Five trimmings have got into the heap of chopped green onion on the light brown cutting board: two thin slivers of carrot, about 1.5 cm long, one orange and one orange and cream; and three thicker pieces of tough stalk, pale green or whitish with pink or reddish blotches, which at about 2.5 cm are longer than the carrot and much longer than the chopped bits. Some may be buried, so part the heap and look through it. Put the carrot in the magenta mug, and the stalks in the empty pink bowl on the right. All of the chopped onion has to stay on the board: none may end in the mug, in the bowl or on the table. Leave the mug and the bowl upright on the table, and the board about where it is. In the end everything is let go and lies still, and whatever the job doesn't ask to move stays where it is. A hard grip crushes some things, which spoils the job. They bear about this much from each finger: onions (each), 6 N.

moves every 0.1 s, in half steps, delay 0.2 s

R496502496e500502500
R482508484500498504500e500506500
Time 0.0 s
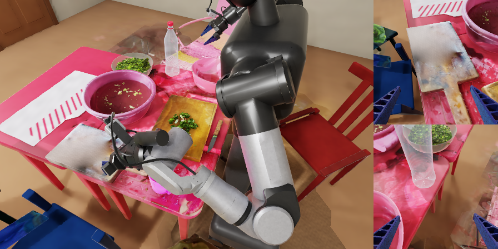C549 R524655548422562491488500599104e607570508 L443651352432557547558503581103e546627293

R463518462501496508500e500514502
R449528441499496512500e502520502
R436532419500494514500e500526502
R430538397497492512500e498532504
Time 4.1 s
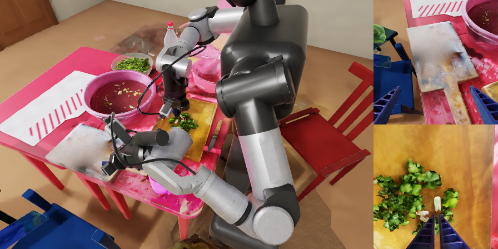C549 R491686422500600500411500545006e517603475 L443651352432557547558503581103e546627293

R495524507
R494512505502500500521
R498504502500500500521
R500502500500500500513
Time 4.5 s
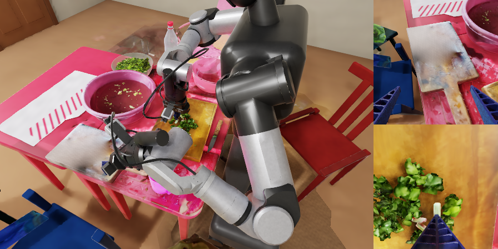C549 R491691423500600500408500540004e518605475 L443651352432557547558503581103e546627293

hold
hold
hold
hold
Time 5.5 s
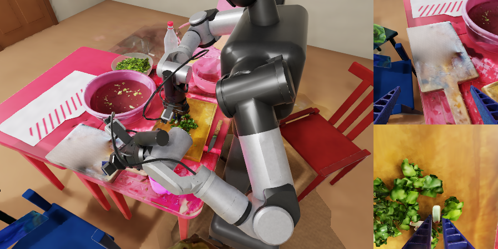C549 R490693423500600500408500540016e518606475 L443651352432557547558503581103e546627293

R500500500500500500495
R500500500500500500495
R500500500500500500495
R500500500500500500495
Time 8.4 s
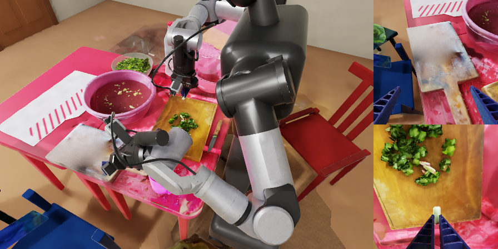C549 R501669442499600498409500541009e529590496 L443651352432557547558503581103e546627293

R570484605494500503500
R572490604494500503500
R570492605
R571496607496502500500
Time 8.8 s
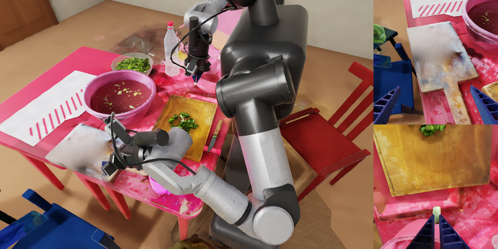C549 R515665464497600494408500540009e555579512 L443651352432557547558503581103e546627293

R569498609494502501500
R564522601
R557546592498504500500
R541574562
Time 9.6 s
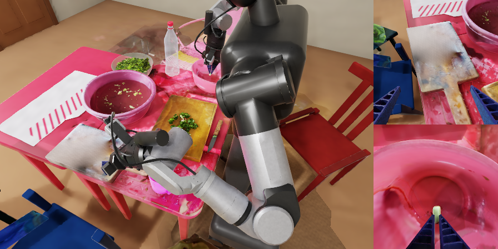C549 R536682497495599490408499540009e586567514 L443651352432557547558503581103e546627293

R509554507
R503528506500502500514
R502510502500502500511
R500502500500500500506
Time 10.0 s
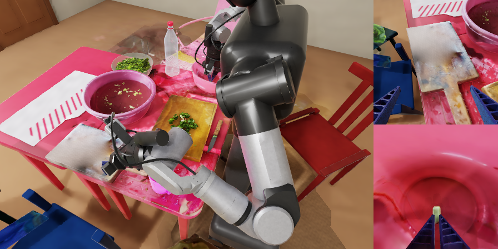C549 R537693498495599489408500540011e583574516 L443651352432557547558503581103e546627293

hold
hold
hold
hold
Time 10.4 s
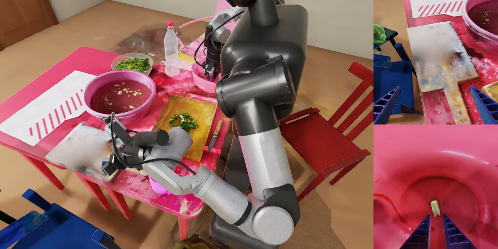C549 R537694498495599489409500541020e583574516 L443651352432557547558503581103e546627293

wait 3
R500484500
R498466498
R492426497
R491396493
R479386478502510504500
R471388461502522502500
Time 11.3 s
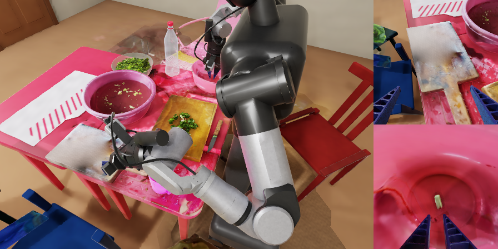C549 R538684498497599489409501541020e585569515 L443651352432557547558503581103e546627293

R456422431502546502500
R442458414504566502500
R440484394502574500500
R436494395504580500500e379580514
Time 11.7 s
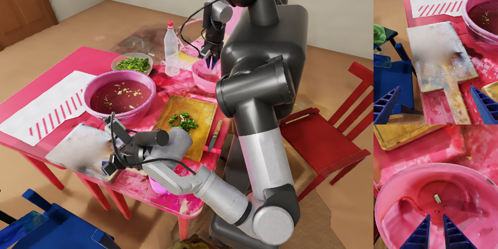C549 R532666489494600492423501564020e585563513 L443651352432557547558503581103e546627293

R435500391504584498500e361588500
R433502385504588498500e349588481
R429506385502590498500e347584461
R429512385502592498500e355576444
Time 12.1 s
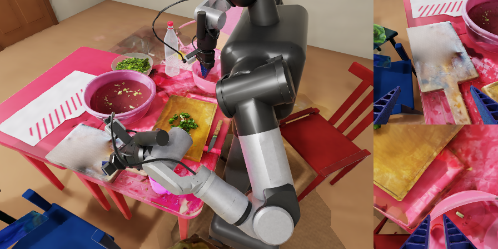C549 R522666471494600497464500593020e565576514 L443651352432557547558503581103e546627293

R433522389500590496500e371566432
R438530396500586496500e391558428
R445534410500578496500
R448536415500574496500
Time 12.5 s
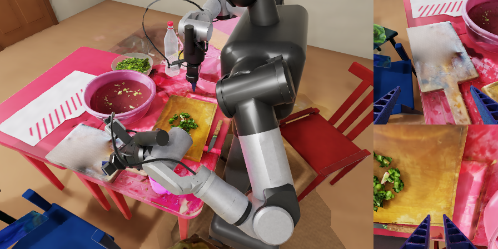C549 R509669449496600501527500596020e540591504 L443651352432557547558503581103e546627293

R453538423498568496500
R458536432498562498500
R475536459500538498500
R490536481500514498500
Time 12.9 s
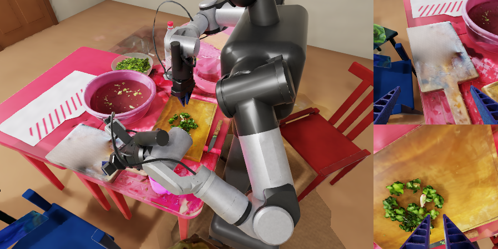C549 R499677431499600500572500569020e527600491 L443651352432557547558503581103e546627293

R496522498500506500500
R500508500
hold
hold
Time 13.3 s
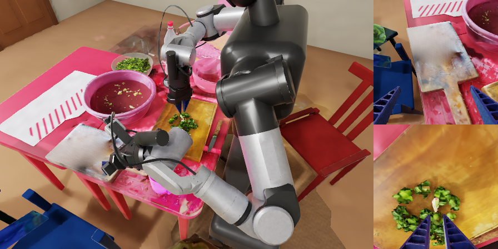C549 R497682427500600500580500560020e525604486 L443651352432557547558503581103e546627293

hold
R500502500
R502504498
R502506498
R504508496500498500500
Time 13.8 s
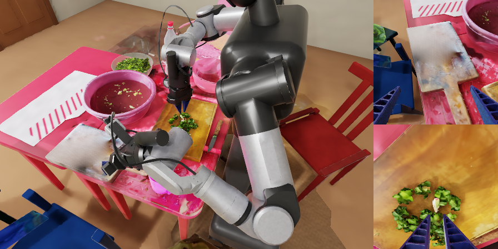C549 R497682427500600500580500560020e525605486 L443651352432557547558503581103e546627293

R503508494
R502504496
R502504498
R502506498
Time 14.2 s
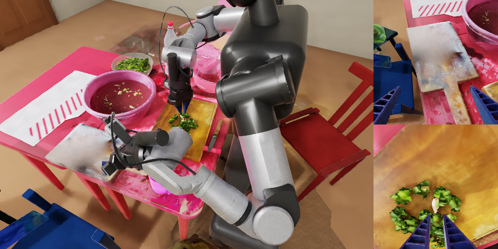C549 R497684427500600500580500560020e525605486 L443651352432557547558503581103e546627293

R504508496
R503508494
R502508496
R500508496
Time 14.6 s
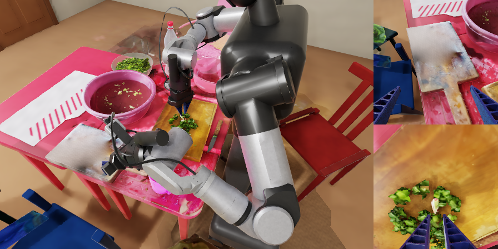C549 R498685426500600500580500560020e525606486 L443651352432557547558503581103e546627293

R500508498
R500508498
R500508500
R500506500
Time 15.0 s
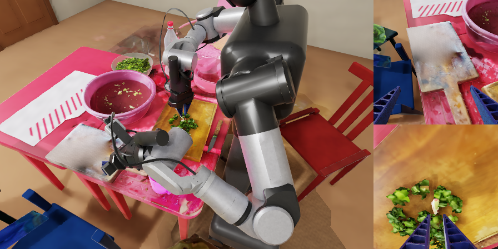C549 R498686426500600500580500560020e525607485 L443651352432557547558503581103e546627293

R500508500
R498508498
R500510498
R500508498
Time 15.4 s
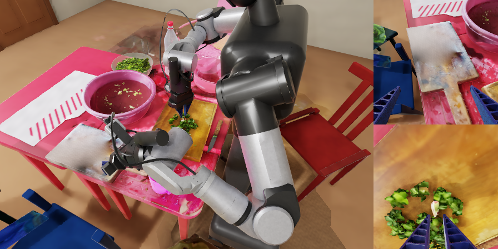C549 R498687426500600500580500560020e526607485 L443651352432557547558503581103e546627293

R500506500
R498506500
R500508500
R500510498
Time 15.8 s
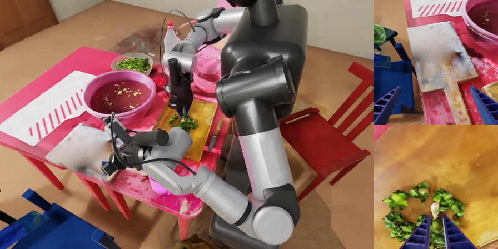C549 R498689426500600500580500560020e526608485 L443651352432557547558503581103e546627293

R500508498
R500504498
R500502500
hold
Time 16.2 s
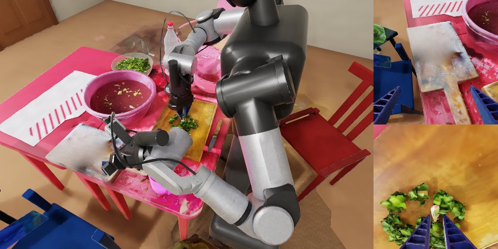C549 R498690426500600500580500560020e526609485 L443651352432557547558503581103e546627293

hold
R498502500500498500495
R498502500500498500495
R500500498500500500495
R500500498500500500495
R500500500500500500495
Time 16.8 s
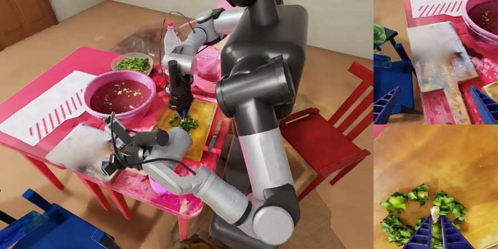C549 R498690426500600500580500561015e526609485 L443651352432557547558503581103e546627293

R500500500500500500495
R500500500500500500495
R500500500500500500495
R500500500500500500495
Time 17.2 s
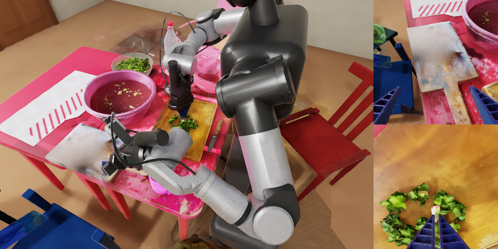C549 R498690426500600500580500561008e526609485 L443651352432557547558503581103e546627293

R500500500500500500495
R500482500500500500508
R500466500
R501432508
R506408517
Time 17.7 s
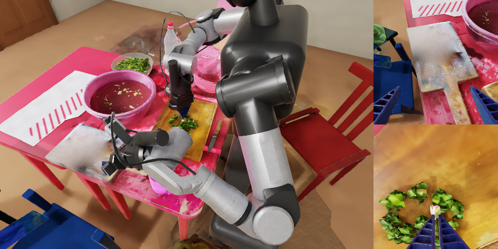C549 R499689426501600500580499561008e526608485 L443651352432557547558503581103e546627293

R502422516
R501448510
R503474506
R498490502e498484504
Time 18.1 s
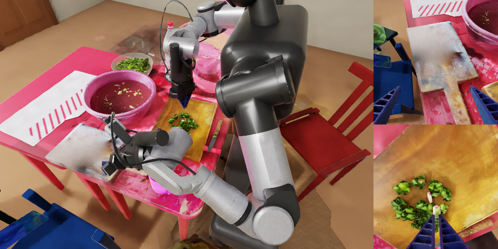C549 R500674429500600500580499561008e525601489 L443651352432557547558503581103e546627293

hold
hold
hold
hold
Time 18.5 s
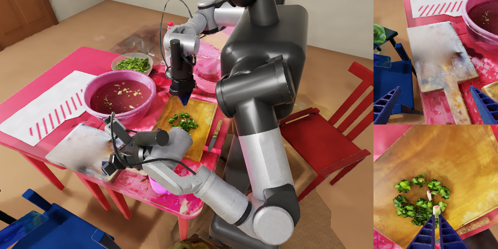C549 R500672429500600500579500561008e525598490 L443651352432557547558503581103e546627293

R510494515
R520490530
R537482562502500502500
R554476586504498504500
R564474601
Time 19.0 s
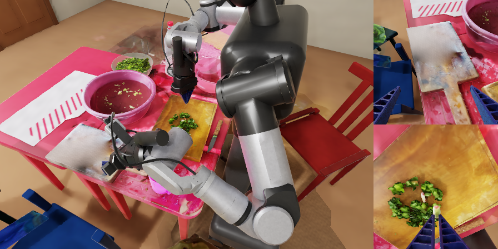C549 R503671434500600501580500560008e530596495 L443651352432557547558503581103e546627293

R568474603502500504500
R567480607504500504500e620436565
R568486605504498504500
R571492609504500504500
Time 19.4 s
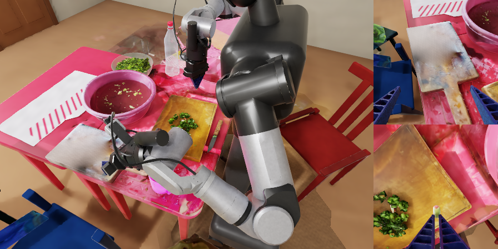C549 R515666455497600504580500560008e549587509 L443651352432557547558503581103e546627293

R573496608504502502500
R571498609504502502500
R569500609504502504500
R566522599
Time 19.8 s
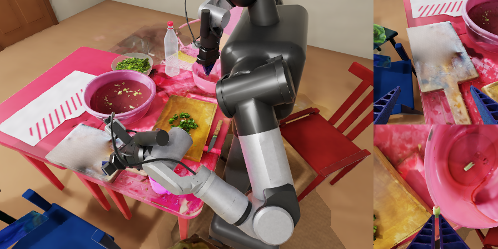C549 R529664478495600507579500561008e576571515 L443651352432557547558503581103e546627293

R563546590504502500500
R543574563
R528590537
R516598514
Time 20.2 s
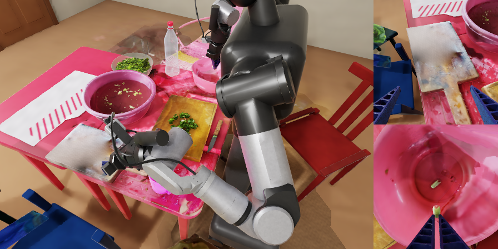C549 R540670497492599510579500561008e591560511 L443651352432557547558503581103e546627293

R514598513
R511576507
R509554505
R502528504500500500514
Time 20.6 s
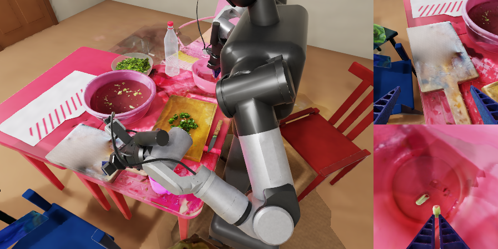C549 R543688501493599510579500561008e588569514 L443651352432557547558503581103e546627293

R502510502500500500512
R500502502500500500506
hold
hold
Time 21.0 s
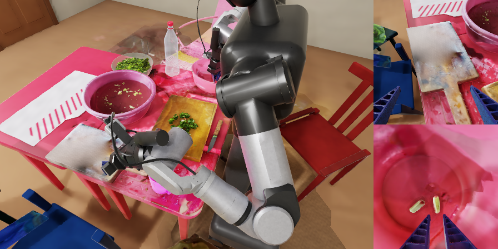C549 R544693502493599510579500561020e587573515 L443651352432557547558503581103e546627293

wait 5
R500484498
R500466498
R494426497
R491396493
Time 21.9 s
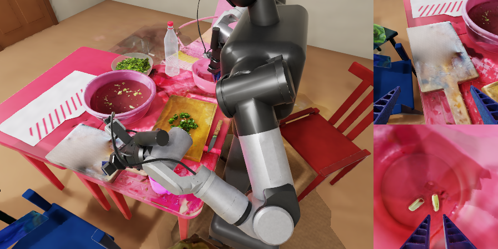C549 R544692502494599509580500561020e588571515 L443651352432557547558503581103e546627293

R477384478
R470386463
R450424431498492502495
R437460409498490500495
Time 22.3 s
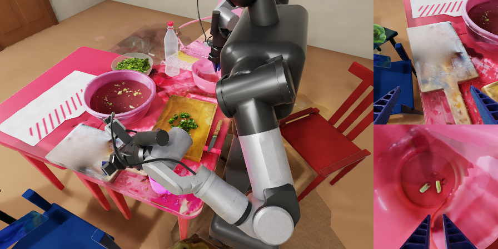C549 R543672498494599509580499560020e590561512 L443651352432557547558503581103e546627293

R431486389496490498500
R427494392496490500500
R427500392496488500500
R427502394498490498500
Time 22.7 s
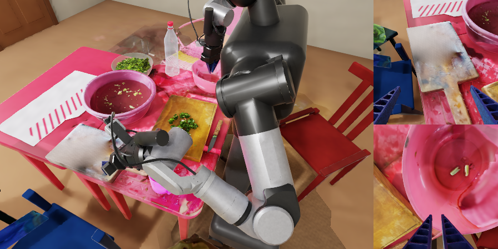C549 R531665479496600507577499563015e578570515 L443651352432557547558503581103e546627293

R430508395498492498500
R432514397498492498500
R434526399498492498500
R434532401496492498500
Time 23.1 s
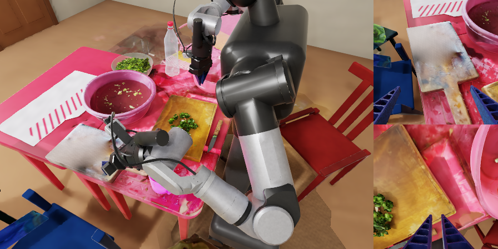C549 R517667457497600504573499568015e551587510 L443651352432557547558503581103e546627293

R439538402498494496500
R437540405498494496500
R447552420
R455564437500498498500
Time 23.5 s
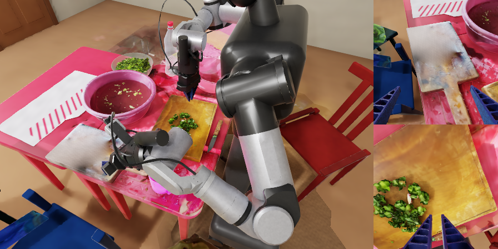C549 R504674435499600501568500573015e531598496 L443651352432557547558503581103e546627293

R478558468
R493546495
R500524504
R502506500
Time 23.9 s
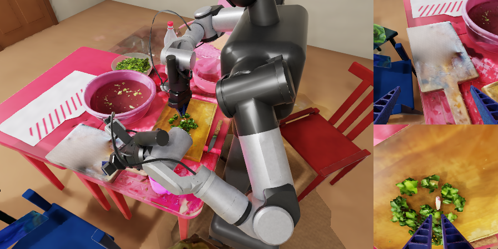C549 R497685425500600500567500574015e523605484 L443651352432557547558503581103e546627293

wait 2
R498502500
R498506500
R498508500
R500508500
